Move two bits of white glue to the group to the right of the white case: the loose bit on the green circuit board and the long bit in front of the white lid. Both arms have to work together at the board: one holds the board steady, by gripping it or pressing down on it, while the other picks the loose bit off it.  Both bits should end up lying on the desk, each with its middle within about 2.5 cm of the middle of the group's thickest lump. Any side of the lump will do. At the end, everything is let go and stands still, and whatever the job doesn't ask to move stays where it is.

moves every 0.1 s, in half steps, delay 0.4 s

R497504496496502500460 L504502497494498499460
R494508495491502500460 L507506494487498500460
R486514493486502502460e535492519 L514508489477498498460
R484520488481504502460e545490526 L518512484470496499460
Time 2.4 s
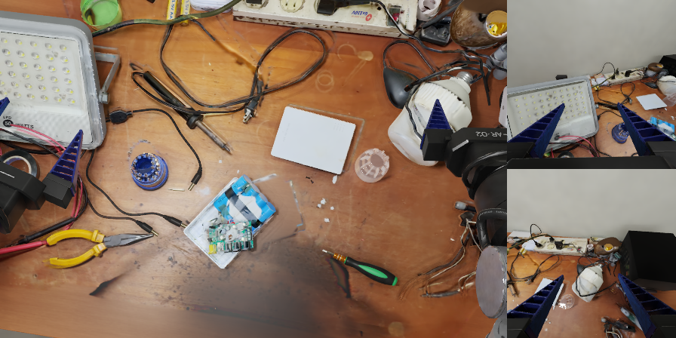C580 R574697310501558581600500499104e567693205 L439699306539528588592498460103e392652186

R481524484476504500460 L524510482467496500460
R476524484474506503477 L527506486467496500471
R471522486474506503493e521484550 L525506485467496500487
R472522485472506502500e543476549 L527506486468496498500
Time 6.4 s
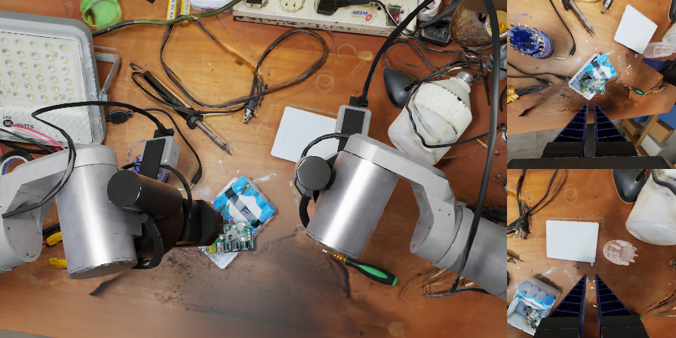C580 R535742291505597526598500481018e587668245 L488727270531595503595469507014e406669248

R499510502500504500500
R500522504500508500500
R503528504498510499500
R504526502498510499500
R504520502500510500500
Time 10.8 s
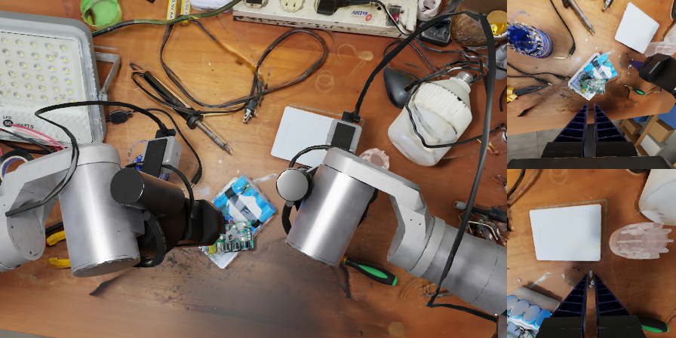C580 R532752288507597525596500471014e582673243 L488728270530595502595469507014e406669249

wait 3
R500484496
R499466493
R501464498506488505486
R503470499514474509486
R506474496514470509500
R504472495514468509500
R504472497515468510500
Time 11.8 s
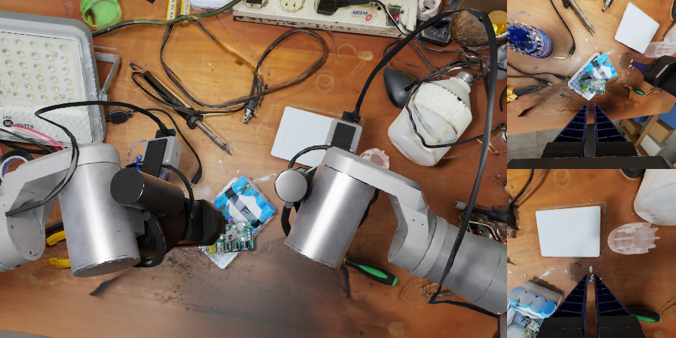C580 R531747288506596526596501473008e584672243 L488728270530595502595469507014e406669249

R503476495515468510500
R497480492515468510500
R494484490515468510500
R490488489514468509500
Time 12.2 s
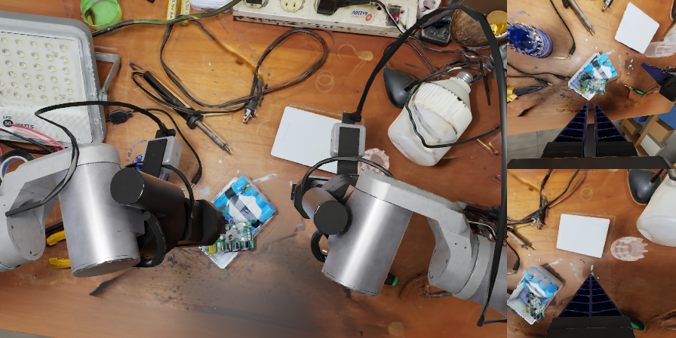C580 R532741288493593535600509496000e595668239 L488728270530595502595469507014e406669249

R488492488514468509500
R482494487515468510500e527492466
R481498484515470510500e522494468
R476500484513470510500
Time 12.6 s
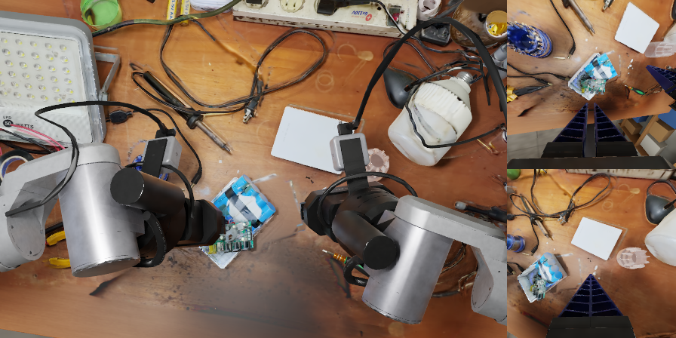C580 R531737287476587542596515522000e604664233 L488728270530595502595469507014e406669249

R475504484514468509500
R475506484514470509500
R477506483514470509500
R477506483514468509500
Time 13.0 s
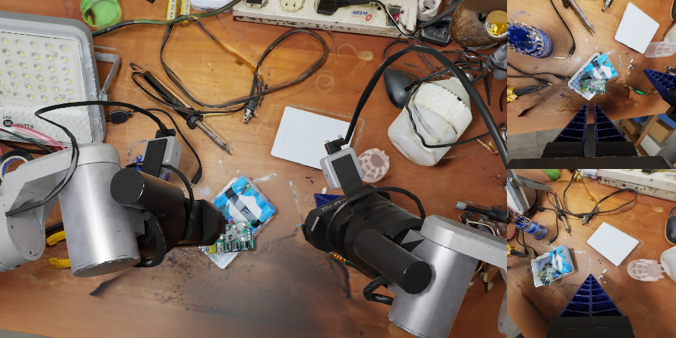C580 R526735285459580544587518547000e610661227 L488728270530595502595469507014e406669249

R476506484514468507500
R476506484514470507500
R476506484514470509500
R476506484514468509500
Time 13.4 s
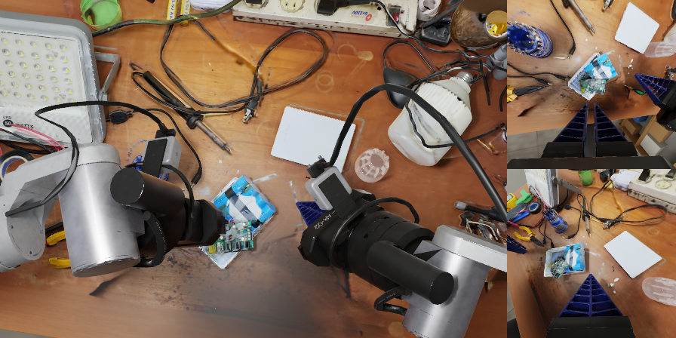C580 R519735281443571541571518568000e612658226 L488728270530595502595469507014e406669249

R477506487514468507500
R479506488514470507500
R480506486512474508500
R487506490507480503500
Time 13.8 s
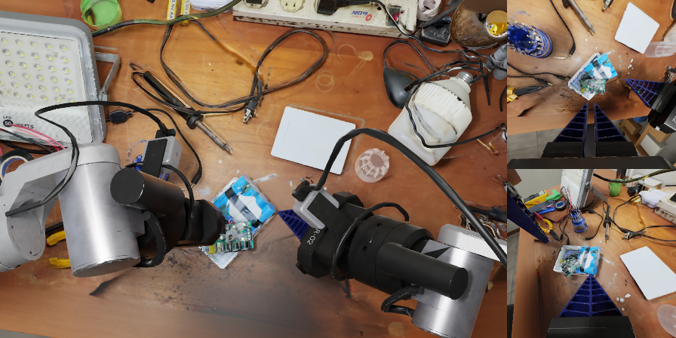C580 R513735278431564534554514583000e612656229 L488728270530595502595469507014e406669249

R489504490505484503500
R488502492507486503500
R491504491507488503500
R492504494505488503500
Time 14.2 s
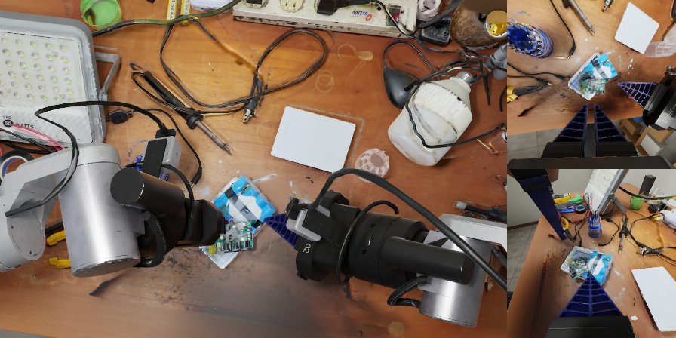C580 R508736276420555523532507594000e609649239 L488728270530595502595469507014e406669249

R494504495504490502500e486492520
R494502495504490502500
R493502492505490503500
R495502496504492502500
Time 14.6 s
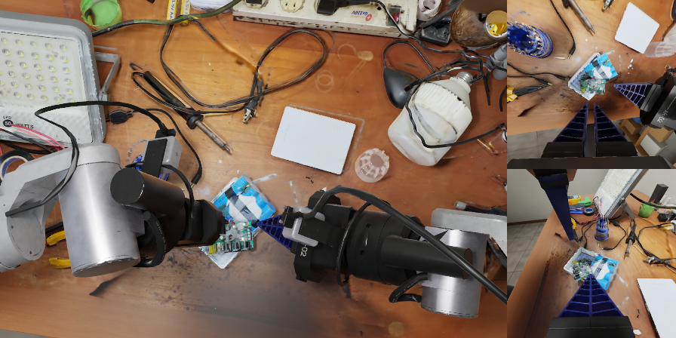C580 R505736274417552519524503597000e606648244 L488728270530595502595469507014e406669249

hold
hold
hold
hold
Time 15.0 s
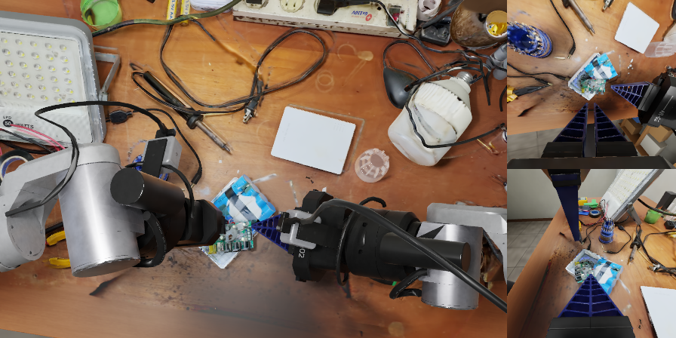C580 R503736273415550514516500599000e603646247 L488728270530595502595469507014e406669249

R491510500 L504508500
R479518501 L509518500
R477522502 L515528501
R482524505 L520536500
R492520503 L518538500
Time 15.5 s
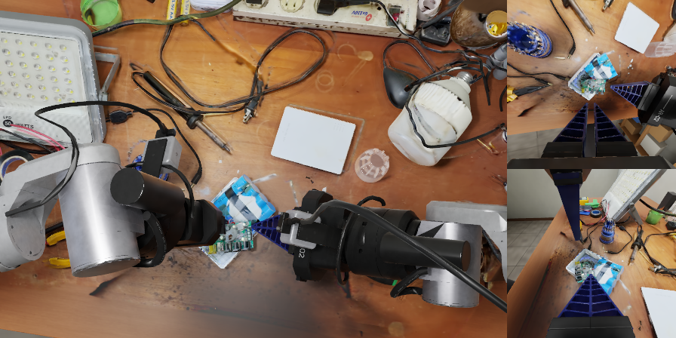C580 R503736273414550513515500599000e602646248 L488728270530595502595469507014e406669249

R499512502 L514532498
R501506503 L508522497
R500506500e504512491 L505520498
R501506498e505512489 L506518501
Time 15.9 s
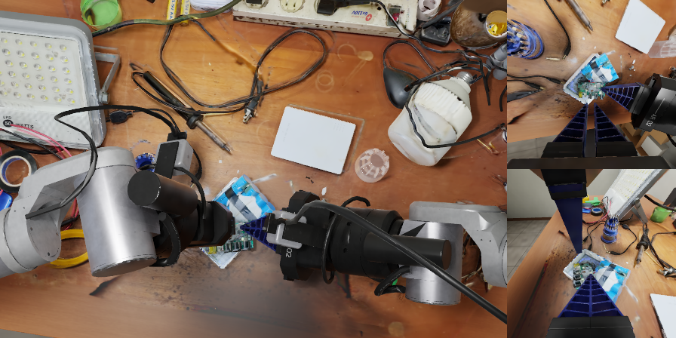C580 R499741274414550512514500599000e599651249 L491733270530595503595469507014e409672248

R504506502 L505516498
R505506504 L505514498
R504504502 L503510499
R504504502 L503510499
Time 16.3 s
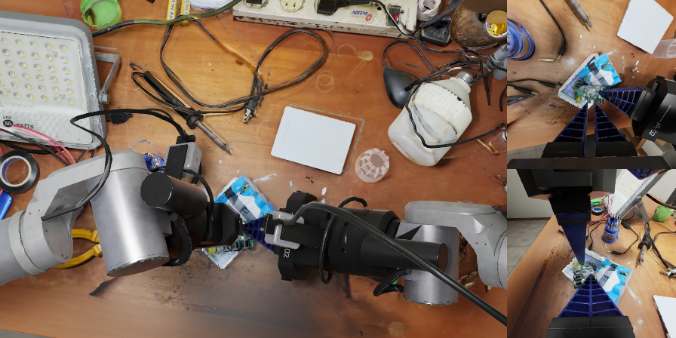C580 R498742273414550512514500599000e598652248 L493738271530595503595469507014e412674248

R502506501 L503510499
R502508501 L504512497
R503506499 L501510498
R504506500 L501506498
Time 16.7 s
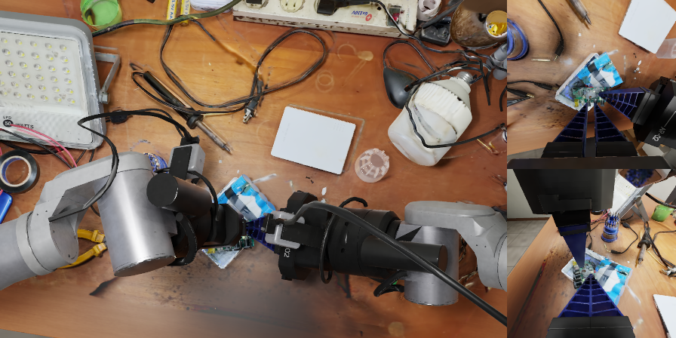C580 R499743274414550513515500599000e598653248 L494741271530595503595470507014e413675247

R504506500
R504506500
R504506500
R504506500
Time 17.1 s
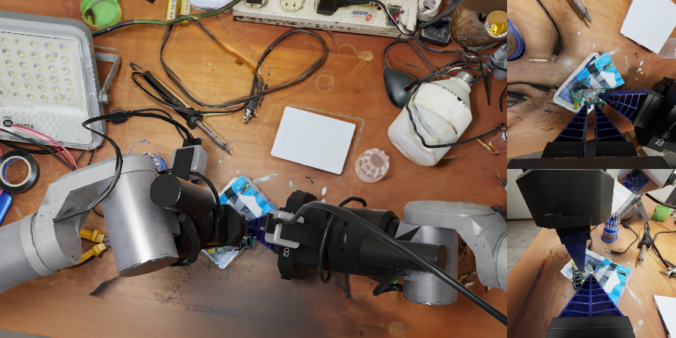C580 R498743274414549513514500599000e598654248 L495742270530595502595470507014e413676247

R504504500
R504504500
R504504500
R503504499
R503504499
R503504499
R503504499
R503504499
R503504499
R503504499
R503504499 L500504500
R503504499 L502510501
R503504499 L502510501
R503504499 L502508501
R503504499 L502508501
R503504499 L503506499
